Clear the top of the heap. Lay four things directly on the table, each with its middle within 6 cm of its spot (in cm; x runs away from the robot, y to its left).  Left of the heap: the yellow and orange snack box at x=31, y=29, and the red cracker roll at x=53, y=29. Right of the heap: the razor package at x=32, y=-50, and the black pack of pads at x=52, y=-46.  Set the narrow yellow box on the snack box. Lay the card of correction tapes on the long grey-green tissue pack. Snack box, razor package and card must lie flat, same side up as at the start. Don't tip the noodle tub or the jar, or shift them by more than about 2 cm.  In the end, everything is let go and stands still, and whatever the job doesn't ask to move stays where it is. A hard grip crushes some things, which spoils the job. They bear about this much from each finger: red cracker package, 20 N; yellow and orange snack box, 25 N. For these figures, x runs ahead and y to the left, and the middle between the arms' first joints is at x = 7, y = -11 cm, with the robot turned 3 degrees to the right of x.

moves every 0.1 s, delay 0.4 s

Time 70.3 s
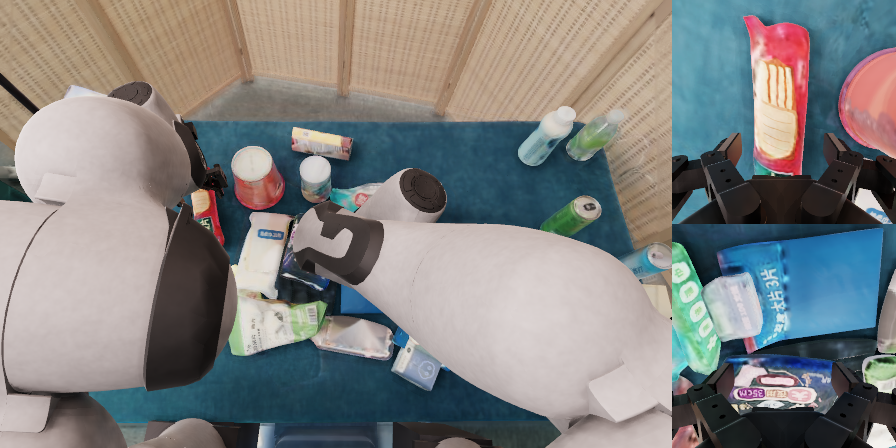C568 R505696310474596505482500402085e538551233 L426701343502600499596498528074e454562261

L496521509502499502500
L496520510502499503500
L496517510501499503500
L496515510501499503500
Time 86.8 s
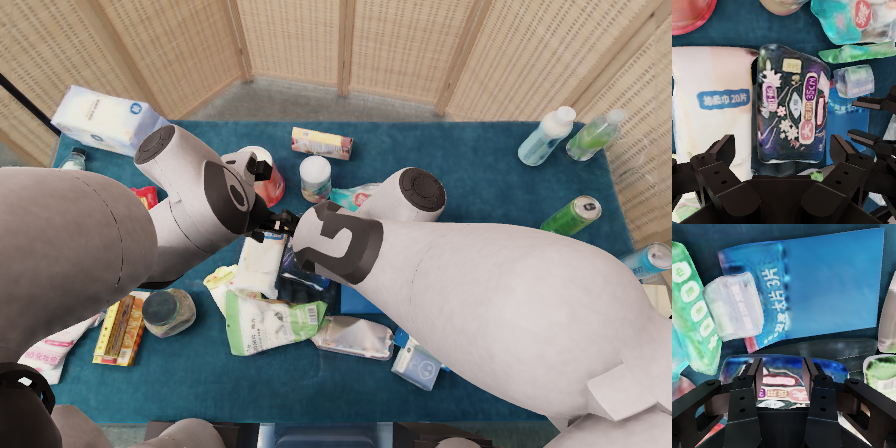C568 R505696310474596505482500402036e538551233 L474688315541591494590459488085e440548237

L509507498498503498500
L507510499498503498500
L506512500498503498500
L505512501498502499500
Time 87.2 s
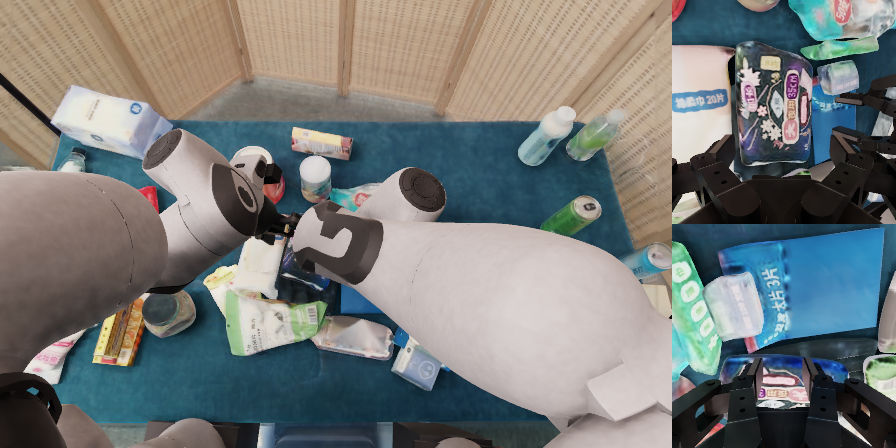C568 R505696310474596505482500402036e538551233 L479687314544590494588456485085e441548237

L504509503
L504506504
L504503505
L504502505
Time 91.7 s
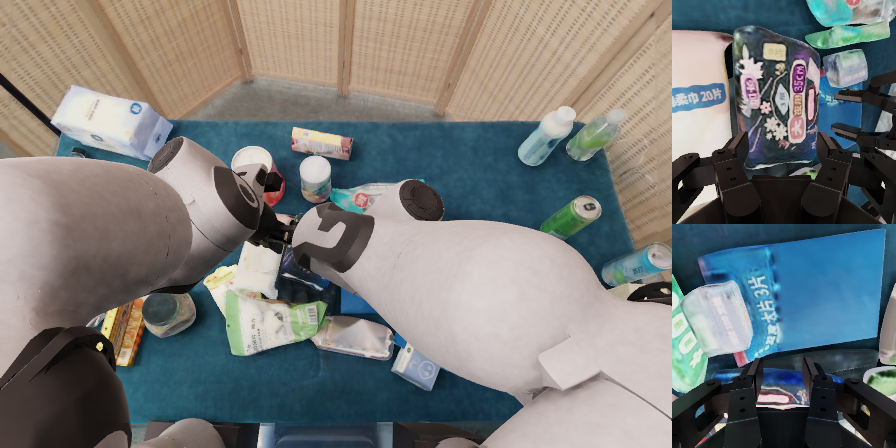C568 R505702308473596504481499402036e535553236 L479694312546588488586452484062e446550242

R500508503 L502519508
R500507504 L503520508
R500506504 L503519508
R500505503 L503519507
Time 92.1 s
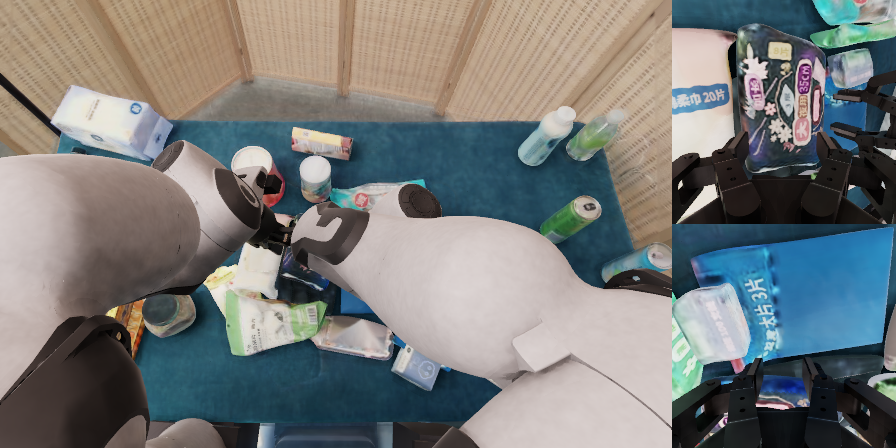C568 R505705308473596504481499402036e533555238 L478696312546588489586452484062e447551244

R499504503 L504518507
R499503503 L506516507
R499501503 L508515507
R499500503 L509514507
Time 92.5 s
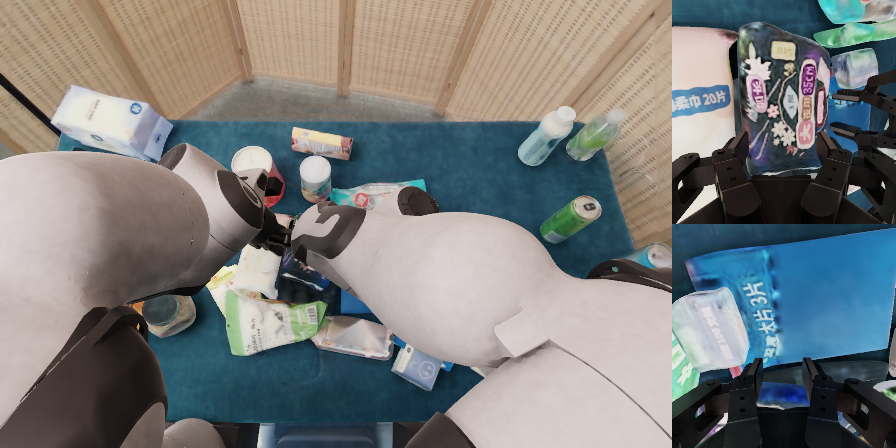C568 R506707308473596504481499402036e532556240 L479698312546588488586452485062e449552245

R499500503 L509513507
R499500503 L506514507
R500500503 L504515507
L502517508
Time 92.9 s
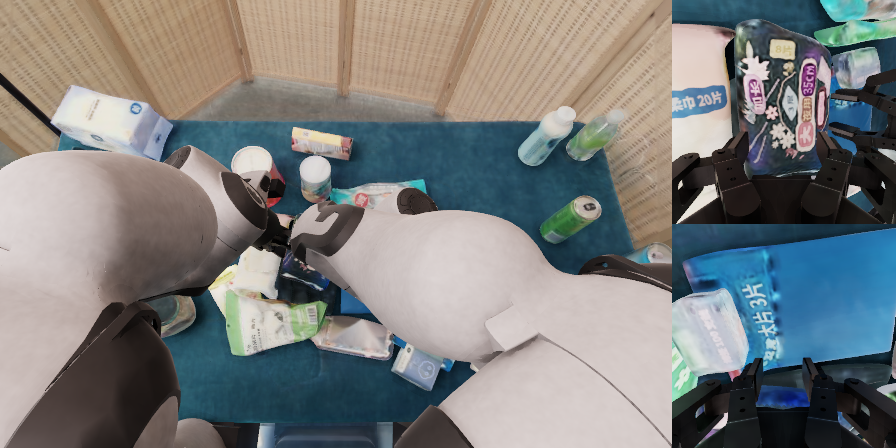C568 R506708308473596504481499402036e531557241 L480699312547588488586452485062e450553246

L501519508
L501519508
L501520508
L501518508
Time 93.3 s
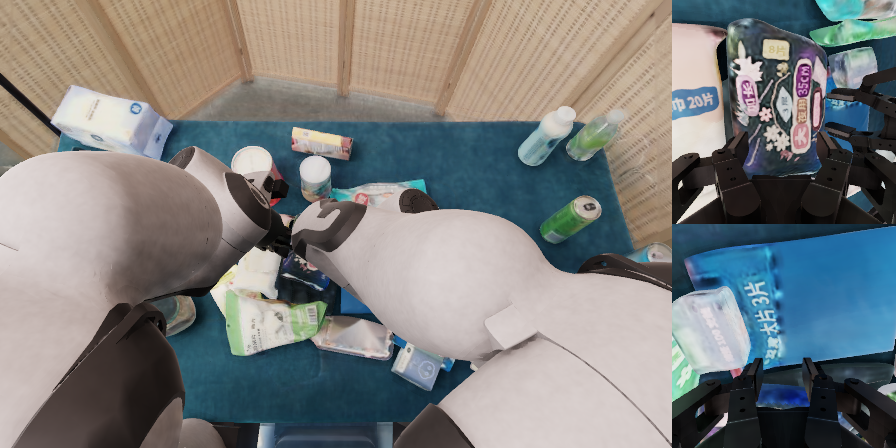C568 R505708308472596505481500402036e531557241 L481700311547587488586452485062e451553247

L501517508
L501516508
L501515508
L500515508
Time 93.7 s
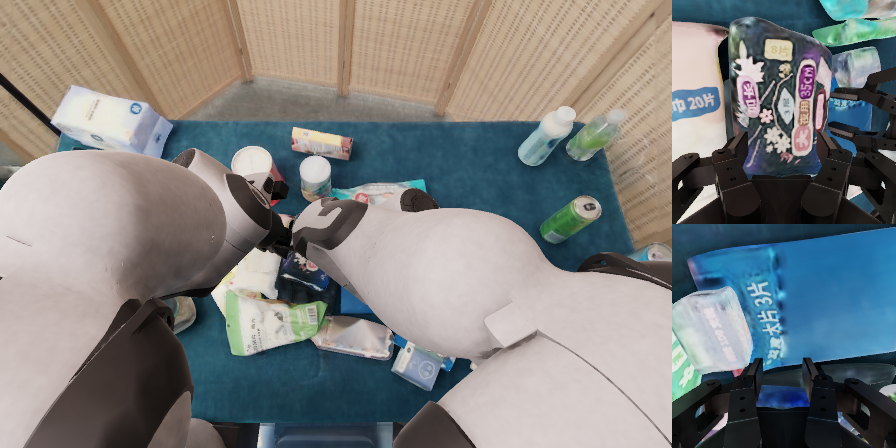C568 R505708309472596505481500402036e531557241 L481701311547587488586452485062e452554247

L501515508
L500515507
L499514505
L498511502
L498506500
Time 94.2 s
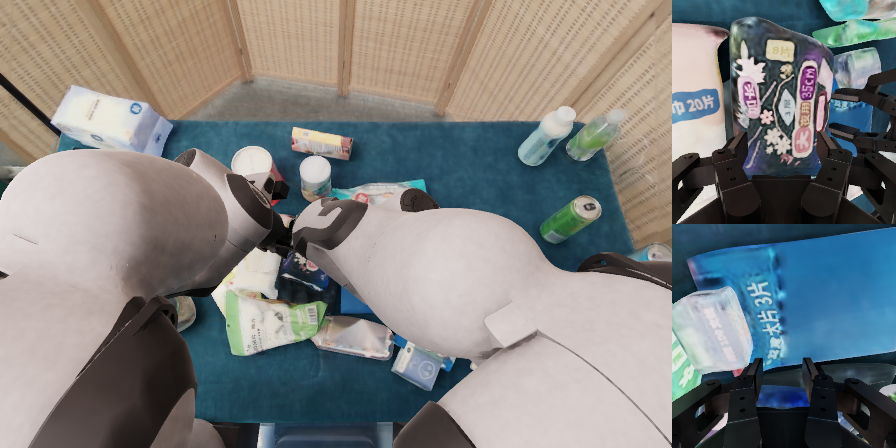C568 R505708309472596505481500402036e531557241 L482701312547587488586451484062e452554248

hold
L499496500
L499494499
L500494499
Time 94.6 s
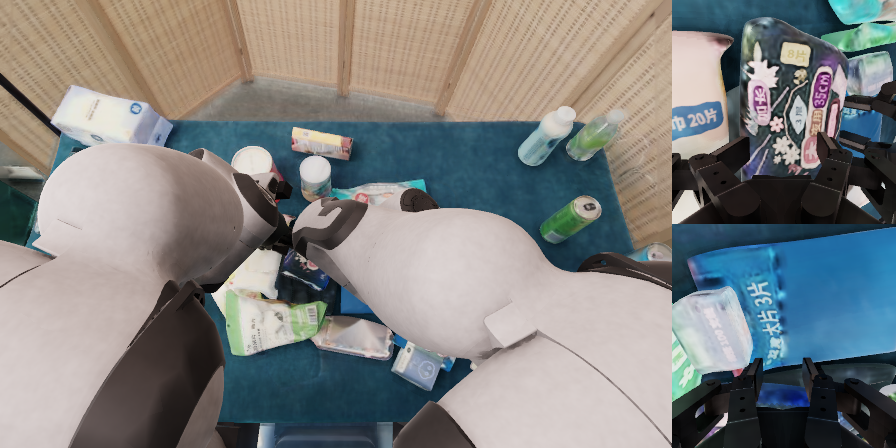C568 R505708309472596505481500402036e531557241 L482705313545588487587453484062e455556251

L500494498
L500494498
L500494498
L500495497
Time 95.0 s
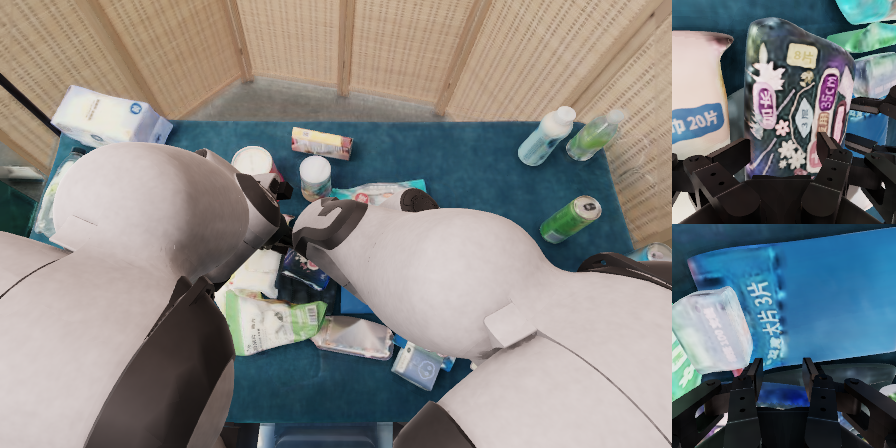C568 R505708309472596505481500402036e531557241 L482706314544589487587454484062e456557252

L500496496
L499498496
L499499496
L499500497
hold
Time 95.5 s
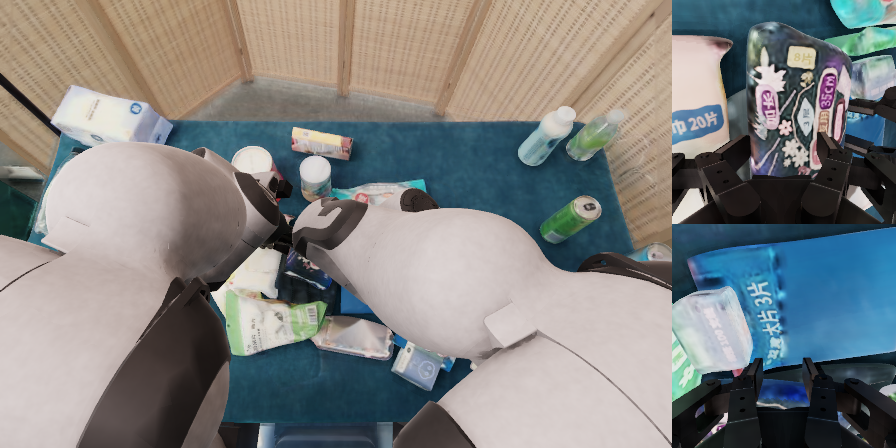C568 R505708309472596505481500402036e531557241 L482705314545588488587453484062e456557251

hold
hold
hold
hold
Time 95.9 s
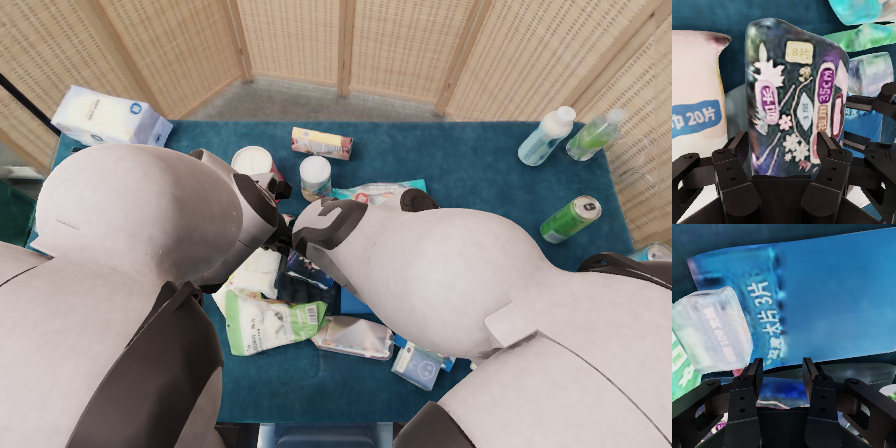C568 R505708309472596505481500402036e531557241 L482705313546588488587453484062e455556251

R498499499 L502500500
R496498500500500501500 L504499499
R494497500501500502500 L505498499499500499500
R493496500501500503500 L507496499
R492495501501500504500 L508495498499500498500
R491493502501500504500 L510494498499500497500
R491493502501499504500 L510494497499500497500
R491492503501499504500 L511494497499500497500
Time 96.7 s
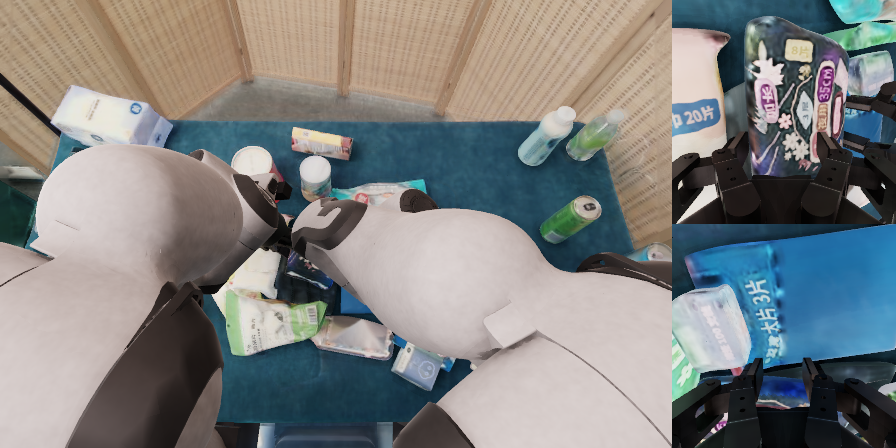C568 R505708308471596506481500402036e531557241 L482705313546588488587453484062e455556251

R491492503500499503500 L511494497499500497500
R492492503500499503500 L511495497499500497500
R492490502500499503500 L511493497499500497500
R492489502500499503500 L511491497499500497500
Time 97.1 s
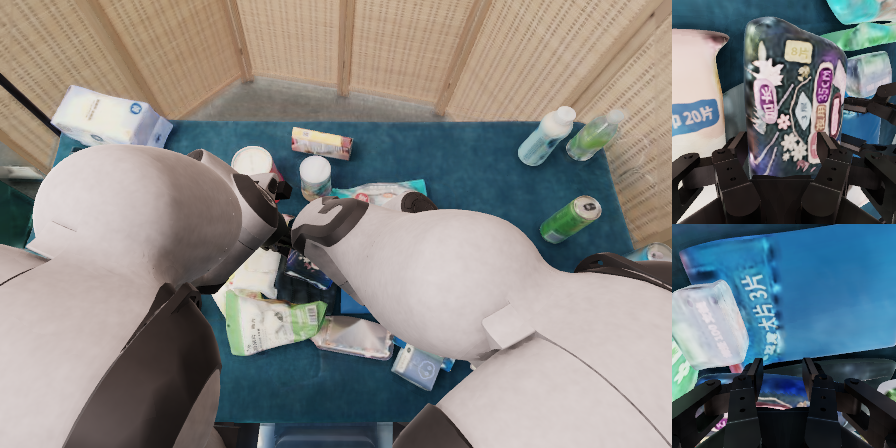C568 R504708308470595506480500402036e531557241 L482704313546588488587453484062e455556250

R493483501 L511486497499500497500
R493478501 L511481497499500497500
R493468501 L510472497
R492458500 L510465497
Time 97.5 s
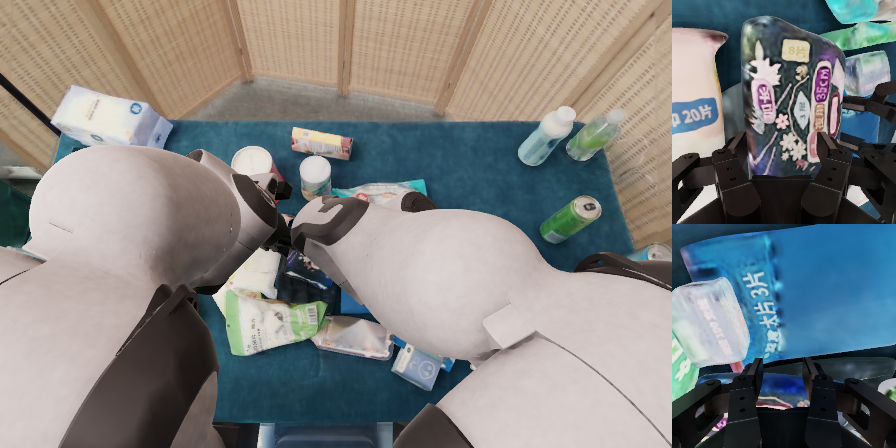C568 R504708309470595507480501402036e531557241 L482704313546588488587452484062e454556250

R492447498500500503500 L510456496
R492440493499500504500 L510450494497500498500
R493439488499500504500 L511450492497500498500
R493440485498500504500 L511451491497500498500
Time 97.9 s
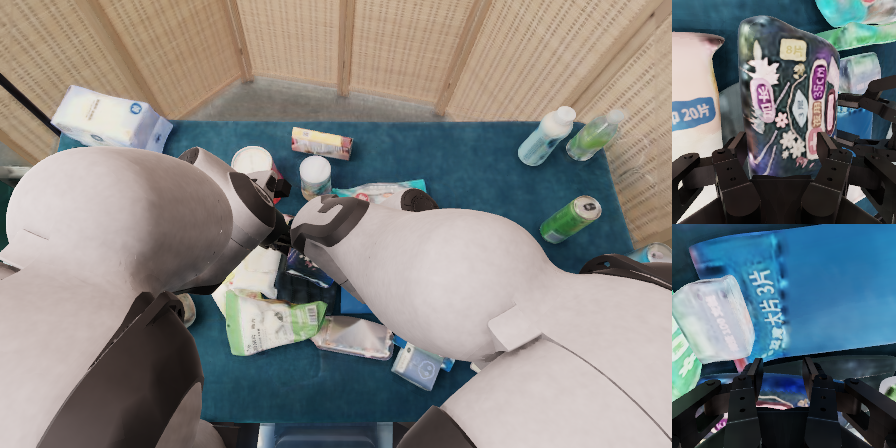C568 R504706310470595507481501402036e532556240 L482701313547588489586452484062e452554248

R493451484498500504500 L511461490497500498500
R492460484498499504500 L510470490497500498500
R492473484498499503500 L510482490497501498500
R492482485 L510490491497501499500
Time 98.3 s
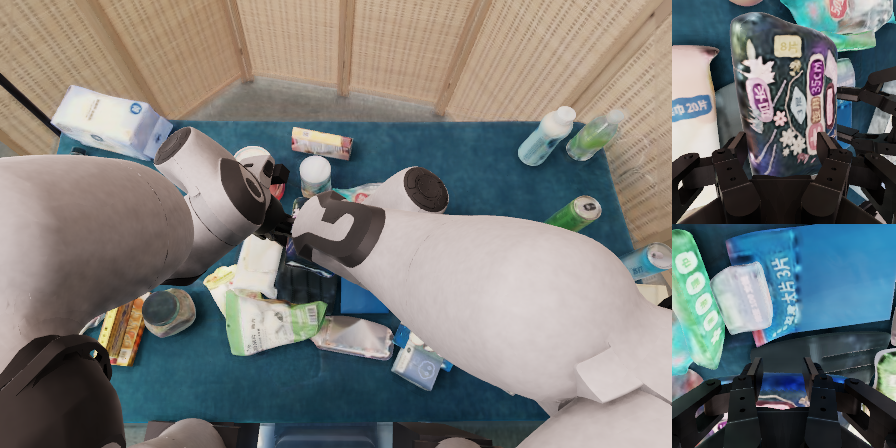C568 R504694313470595508481502402036e538552234 L482689314547588489586452484062e444549241

R492487486 L509495492497501500500
R492489487 L509496493497501500500
R492488488 L510496494497501500500
R492488489 L510496495497501500500
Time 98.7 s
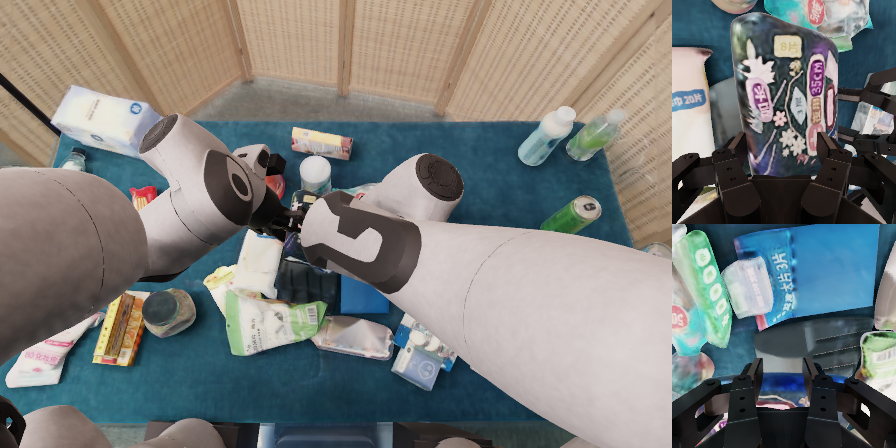C568 R504685312469595508480502402036e545548227 L483681314548587490586451484062e438547235

R492488490 L509495496
R492489491 L509495496
R492489491 L509495497
R492489492 L509495497
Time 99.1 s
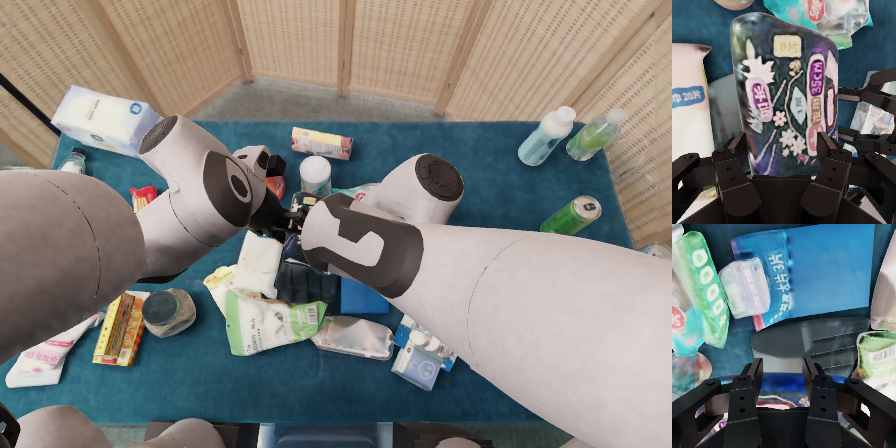C568 R504685311469595507481501402036e546548227 L483681313548587489586451485062e437547234

R498489492 L516495498
R505489493499500501500 L522495499
R519489495499502501500 L537495501498503499500
R531488497499503501500 L549495505498504499500
R528488497499503502500 L546496506498503499500
R532488497499503502500 L551500508498503499500
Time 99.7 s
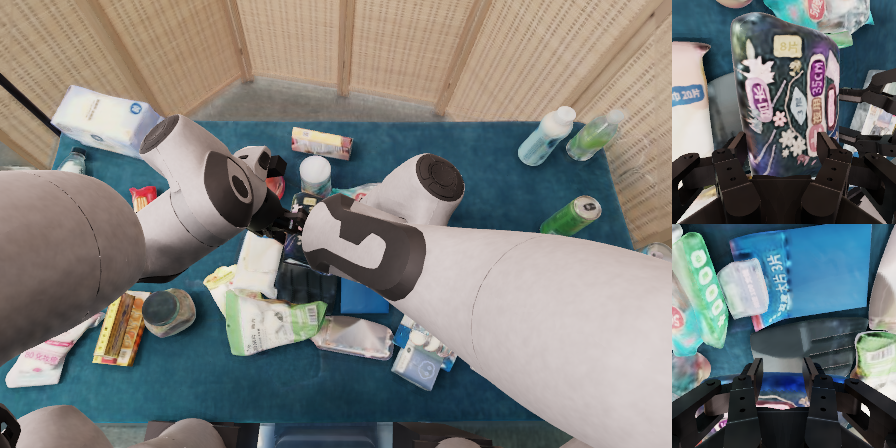C568 R504685311469595507481501402036e546548226 L483681312548587489586451485062e438547234

R535488498 L553504509497502499500
R539488499500502502500 L558507510497503499500
R529489499 L548508508497502500500
R531489499 L550509509497502500500
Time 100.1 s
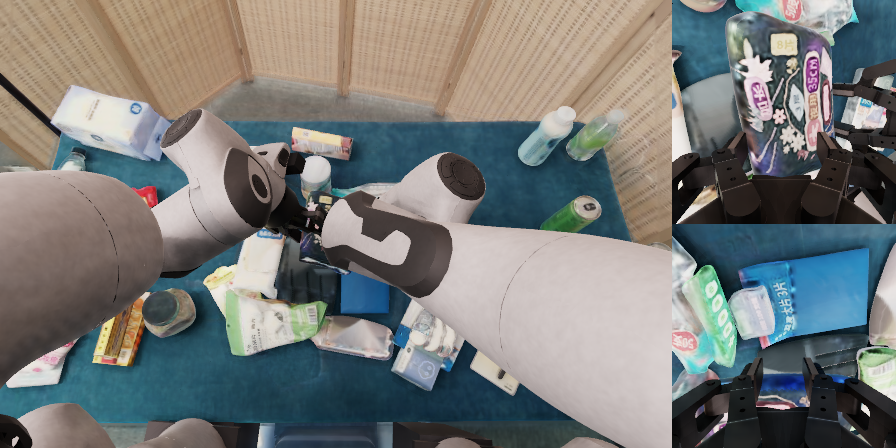C568 R513685311470595507477500403036e549547225 L491678313548587488585451481062e440547234

R532489499501501502500 L551509509497502500500
R537489500501501502500 L557508510497503499500
R528489498 L548508509497502499500
R530489498500501502500 L550509509496502499500
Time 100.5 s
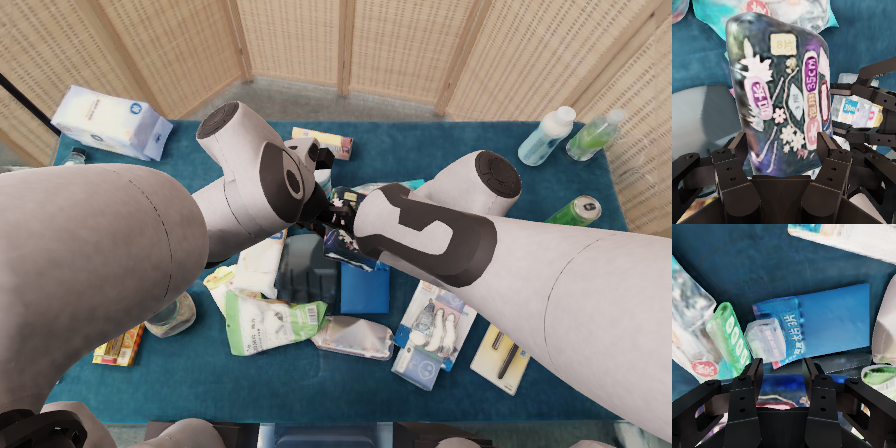C568 R524685313471595508474500403036e553547224 L503678314548587487584451479062e445548236

R532489498 L552509509496502499500
R537490499500501502500 L558509510497502499500
R528490499 L549509509497502499500
R530490500500501502500 L551509510497502500500
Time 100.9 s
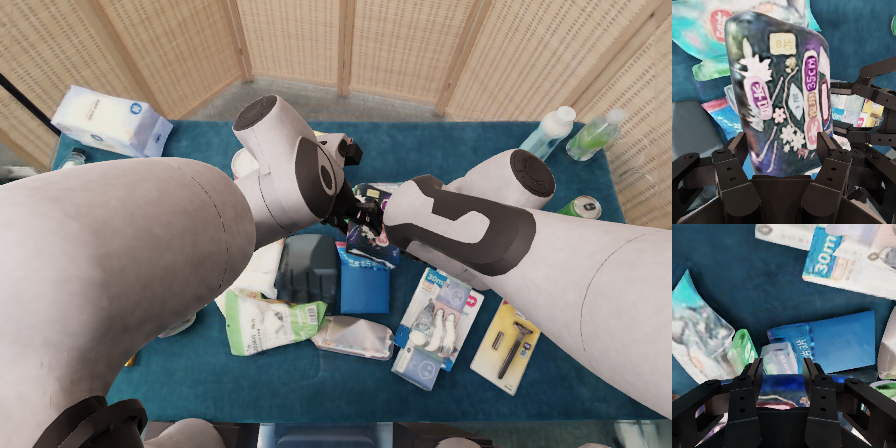C568 R535685314472595509471501404036e555546224 L514678316547587485584450476062e451550239

R532490501500501502500 L553510510497502499500
R537490503500501502500 L558509512497502499500
R528490503 L548509510
R531491503500500502500 L551510510498502499500
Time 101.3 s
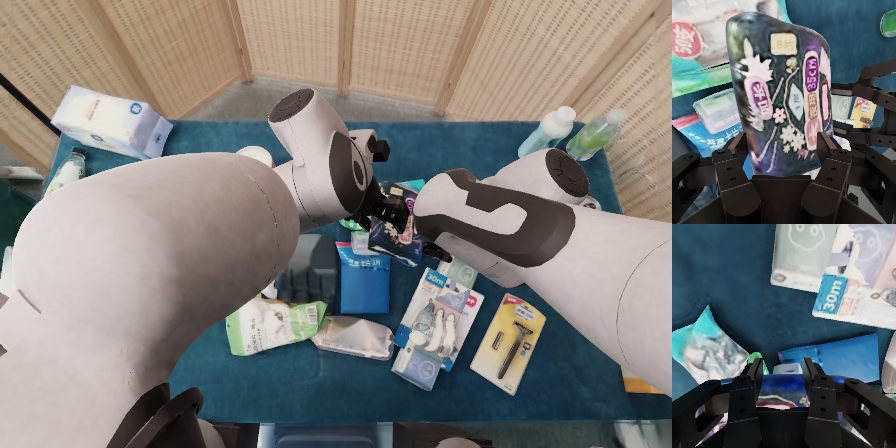C568 R547684314472596510469501405036e558546224 L525678318547587483583450474062e457553242

R532492504500501501500 L553511510498502499500
R538494504 L558511510497502499500
R529495503 L549511508497502499500
R531497504498500501500 L551512508497502500500
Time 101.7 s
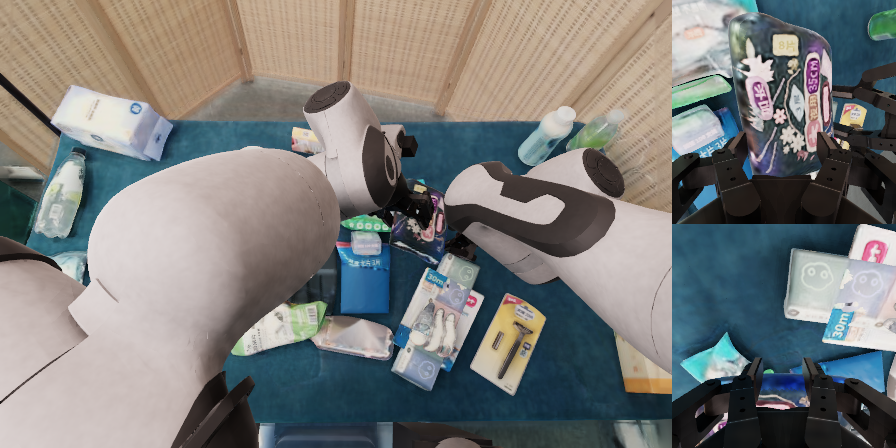C568 R557684315472595511466501406036e560546223 L536677320547587482582450472062e463556244

R534498505498500500500 L554512509497503500500
R539500506498501500500 L559511510498503500500
R530502505 L550511508498503500500
R530509505497500500500 L550518508498503500500
